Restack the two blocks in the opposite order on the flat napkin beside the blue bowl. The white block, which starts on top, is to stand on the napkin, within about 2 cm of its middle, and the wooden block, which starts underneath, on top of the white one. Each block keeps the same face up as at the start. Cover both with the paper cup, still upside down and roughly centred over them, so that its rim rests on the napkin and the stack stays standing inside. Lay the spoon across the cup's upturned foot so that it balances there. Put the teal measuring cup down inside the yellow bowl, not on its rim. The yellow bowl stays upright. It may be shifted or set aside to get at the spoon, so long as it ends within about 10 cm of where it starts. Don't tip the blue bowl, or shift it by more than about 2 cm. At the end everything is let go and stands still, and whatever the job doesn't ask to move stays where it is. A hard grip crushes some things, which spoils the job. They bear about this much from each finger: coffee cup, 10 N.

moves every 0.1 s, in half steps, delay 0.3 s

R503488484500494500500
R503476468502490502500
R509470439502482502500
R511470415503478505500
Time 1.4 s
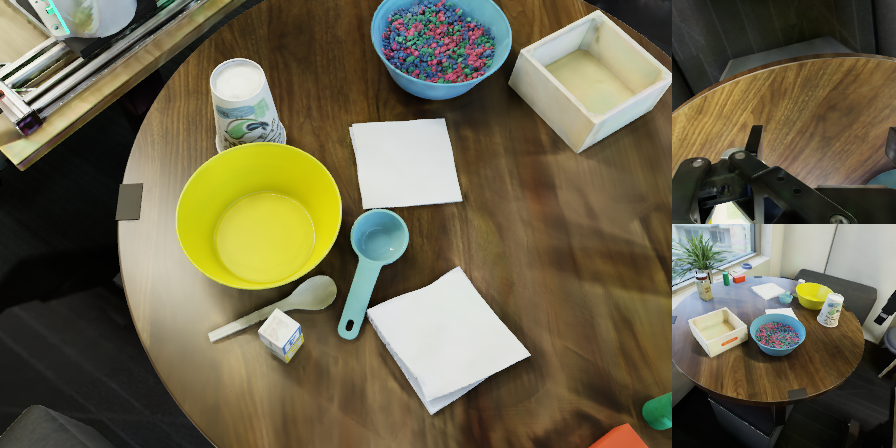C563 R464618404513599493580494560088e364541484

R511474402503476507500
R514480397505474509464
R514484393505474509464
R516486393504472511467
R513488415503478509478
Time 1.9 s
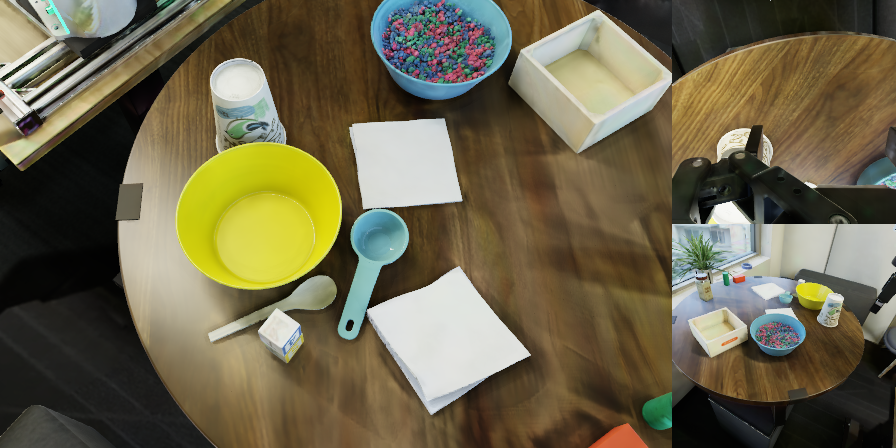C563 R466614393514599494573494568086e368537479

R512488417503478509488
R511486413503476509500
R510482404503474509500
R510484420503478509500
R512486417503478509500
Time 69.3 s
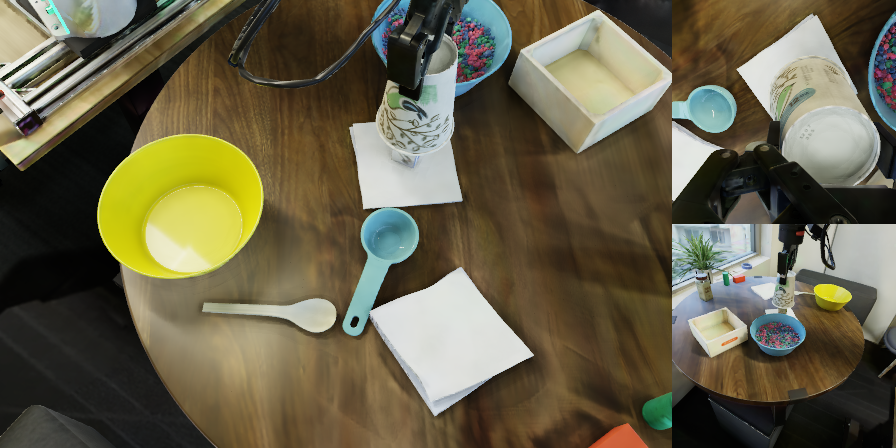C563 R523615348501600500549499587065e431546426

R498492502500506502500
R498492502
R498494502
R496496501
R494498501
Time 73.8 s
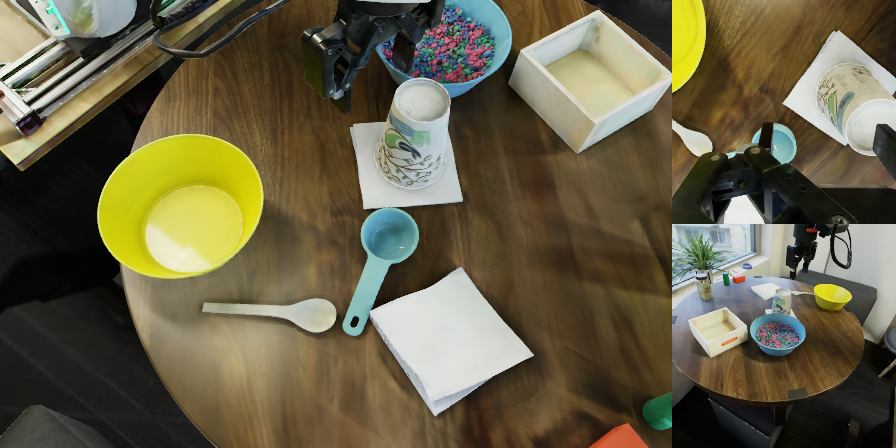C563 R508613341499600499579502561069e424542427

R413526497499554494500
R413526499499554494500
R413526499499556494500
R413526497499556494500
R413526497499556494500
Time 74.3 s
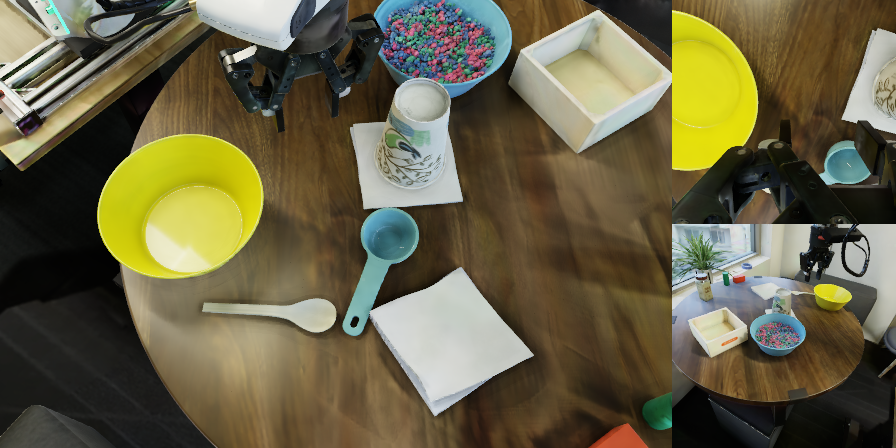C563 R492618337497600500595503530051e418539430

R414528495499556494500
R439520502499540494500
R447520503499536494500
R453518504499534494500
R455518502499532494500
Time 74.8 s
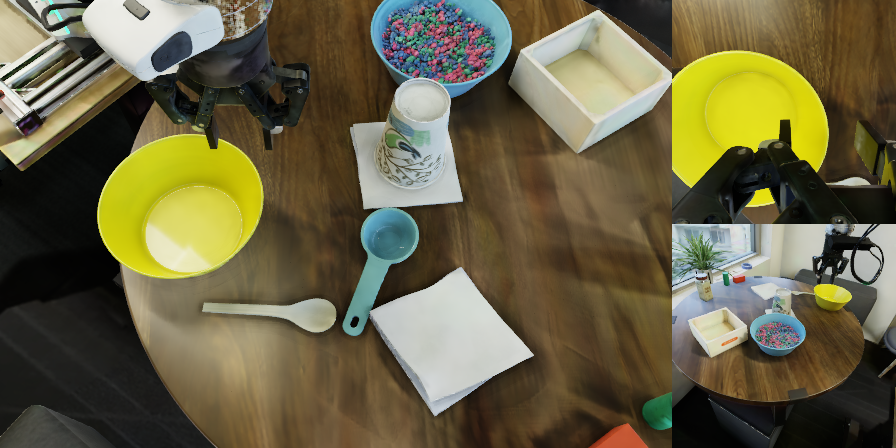C563 R476623334497600500600503495051e412536432

R457518501499530494500
R463516502499526494500
R471514505499522494500
R477512506499518494500
R483508507497514493500
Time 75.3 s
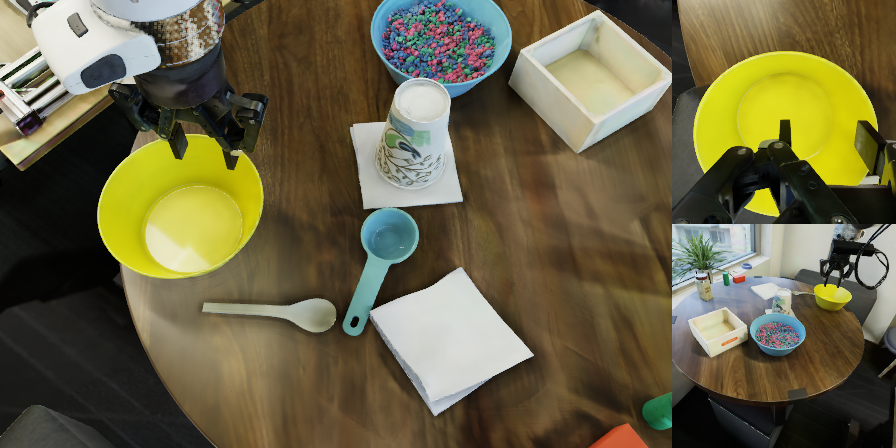C563 R468627332497600501597503476051e410536433

R485508507497512493500
R486510508499512494500
R485514507499512496500
R487512506499510496500
R491508507499506496500
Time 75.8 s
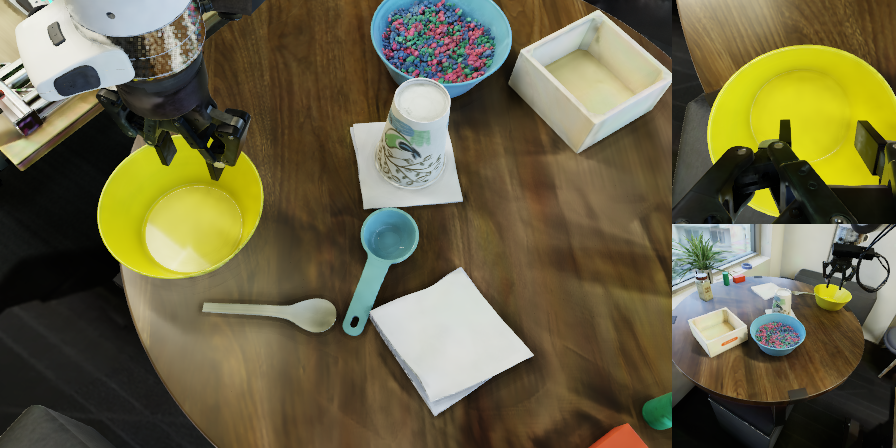C563 R464630331498600500594502467051e409535433

R493504507499504496500
R495500505499504496500
R495500505499504496500
R495500505499502496500
R495500505
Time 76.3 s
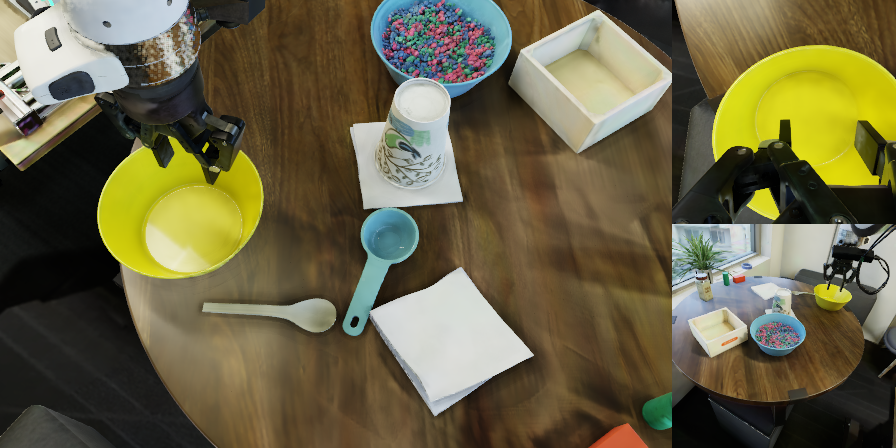C563 R463631331498600501593503464051e408535433

R499498508
R501498506
R505498505
R506500503
R504502501
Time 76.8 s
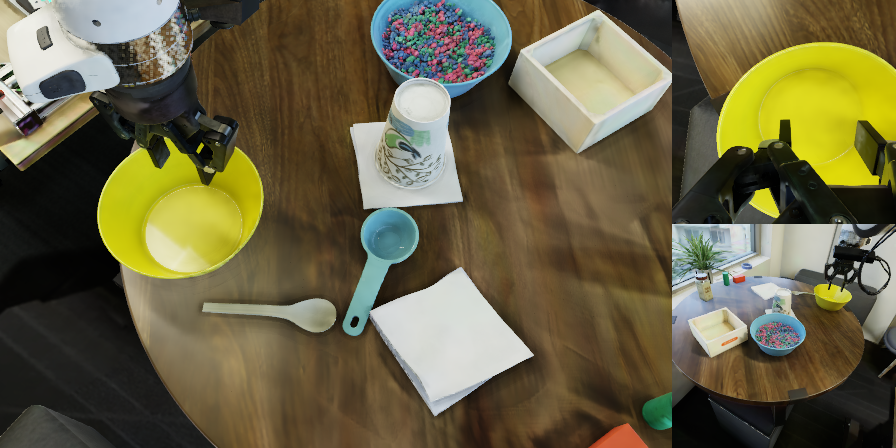C563 R462631332499600500593501462051e408535434

hold
hold
hold
hold
R505520497500512500500
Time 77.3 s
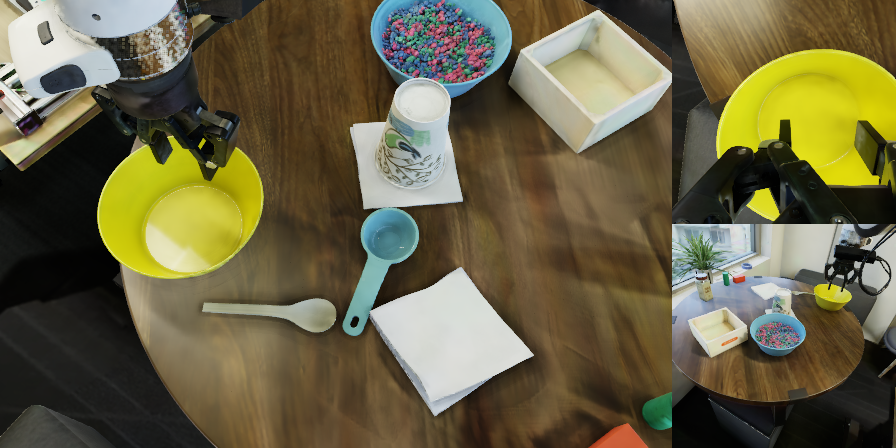C563 R463631332499600500593500462051e407535435

R511538498500524500500
R516558499500538500500
R522572502500546500500
R532566516500540502500
R540552529500532502500
R547530545500520502500
R550514553500512502500
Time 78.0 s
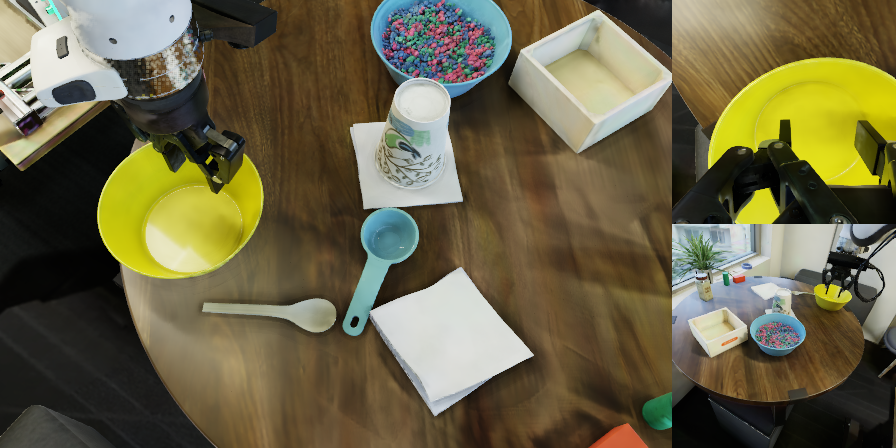C563 R465638333501600500585499448051e409535434

R549502557500508500500
R546498561
R542494562
R540494564
R533494554
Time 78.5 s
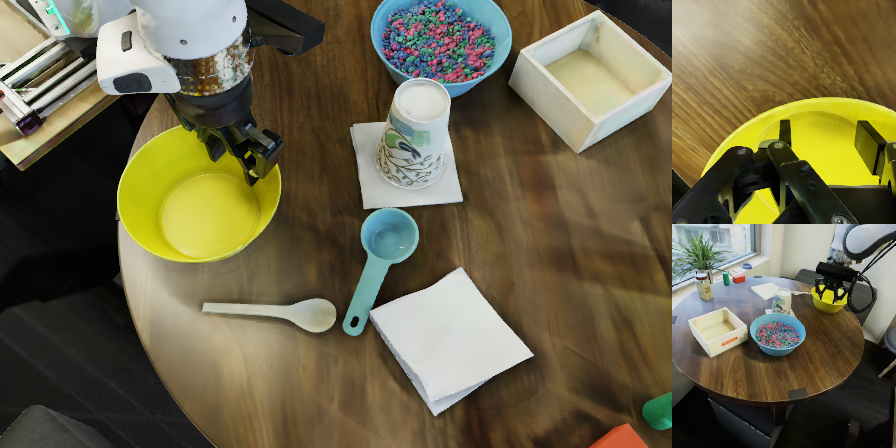C563 R474644341500600500580500440051e411536434

R525496545
R511496528
R502496514
R497476506
R496454501
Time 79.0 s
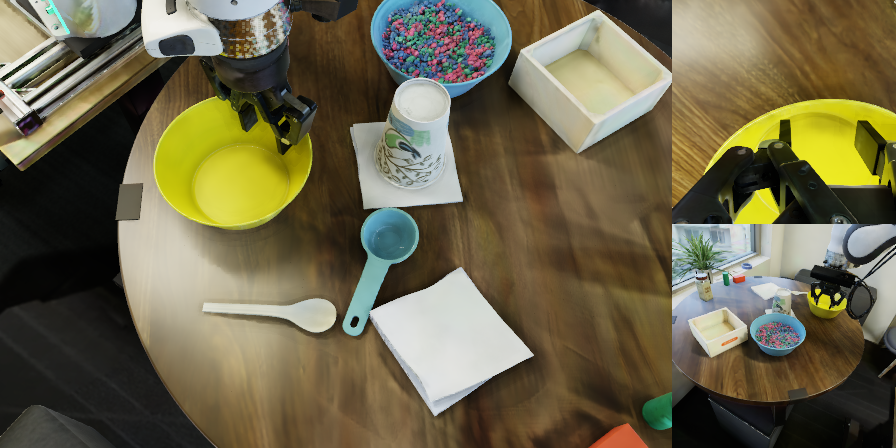C563 R482644351501600501580500439051e411535437

R510426479497500506500
R521402459497496508500
R533412439497494508492
R542432424496490510492
R545460414498488512494
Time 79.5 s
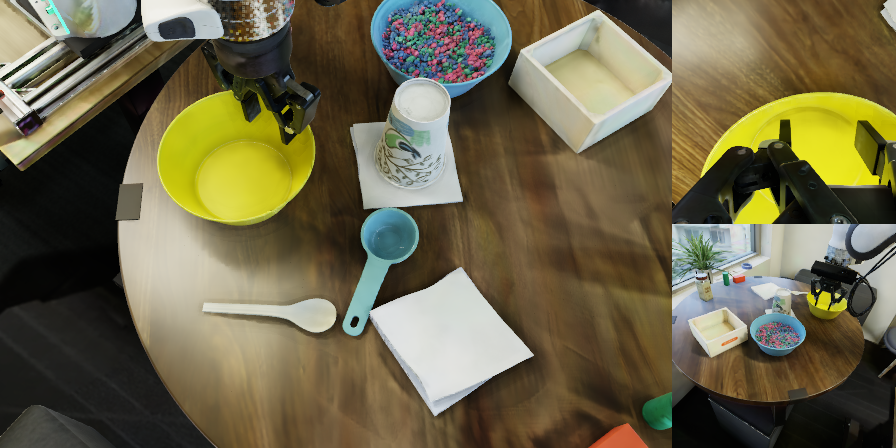C563 R483639350503600500580498440051e410534438

R535486427500490512500
R536498421500490512500
R537502413500490512500
R543496406500488512500
R534496423502490511500
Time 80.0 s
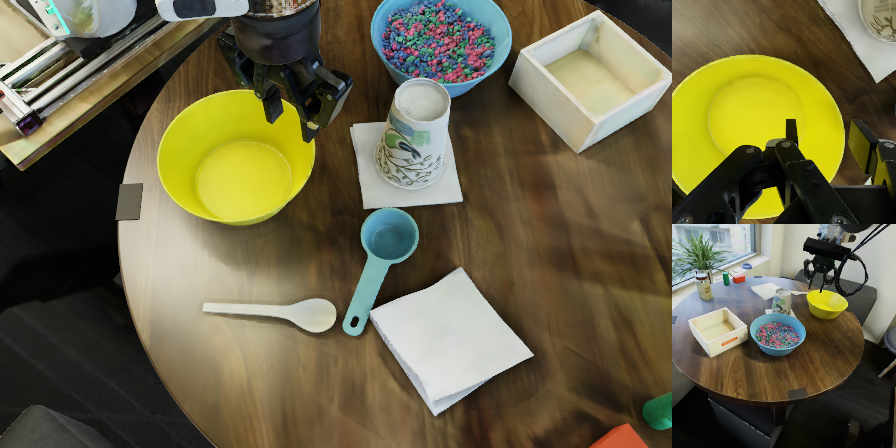C563 R491626340503600496583495444043e414537434

R538498419502490511500
R541500416500490510500
R548500409501490508500
R539502426501492508500
R539518426503492507500
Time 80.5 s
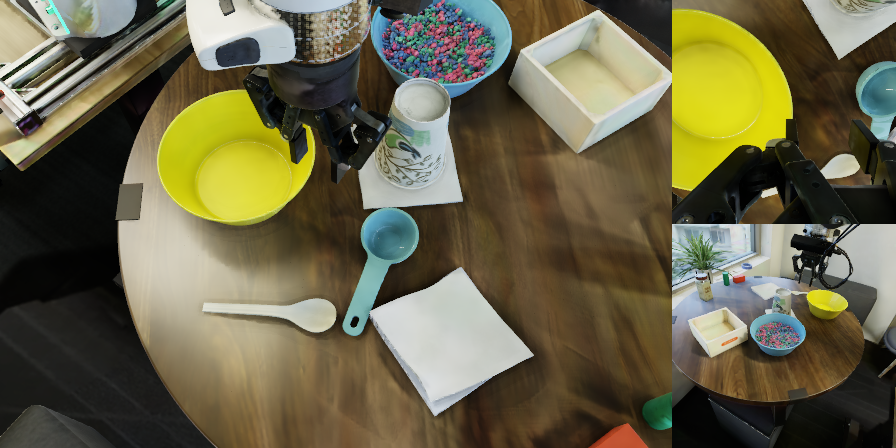C563 R498626327500600494586497449043e424543425

R539532426503490507500
R540538424503490507500
R533534439503492505500
R526542454503492505500
R518542467504494503500
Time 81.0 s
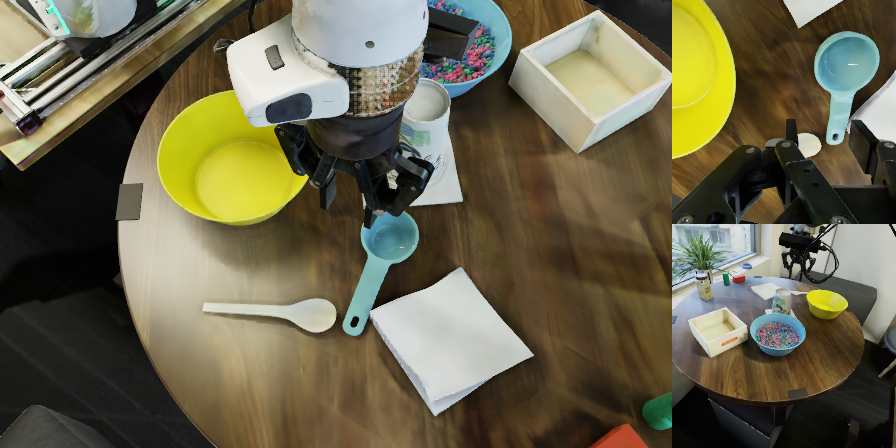C563 R505627315498600492589498454043e432553416

R512542476504494503500
R508536479504496503500
R507530481
R505526485
R504526487
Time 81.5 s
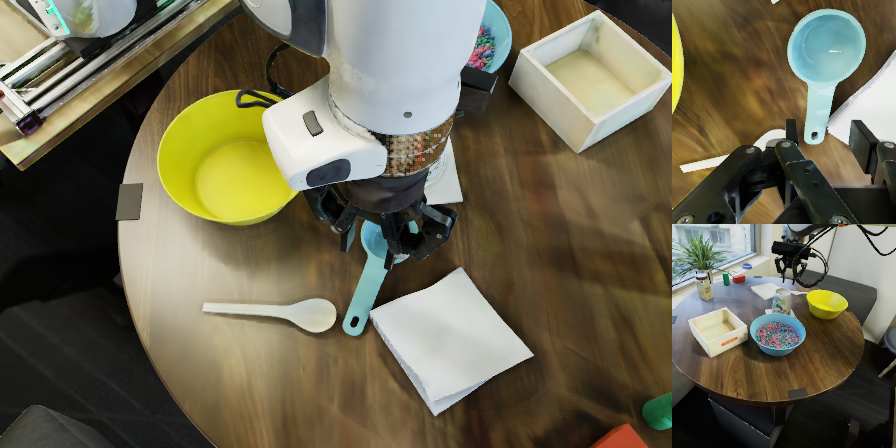C563 R509635308496599491591499458043e438563409

R502526488
R502526488
R502526488502498498500
R502520488
R502516490
